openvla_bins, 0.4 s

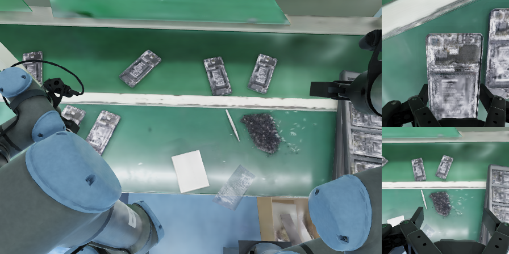R 301 -76 599, 0 -15 99, 100 5 1, 88. L -419 6 965, -1 36 93, 93 35 -13, 75. Camera 958, 1 -36 -93

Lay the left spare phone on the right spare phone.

128 128 128 128 128 128 255 192 134 136 128 127 125 100
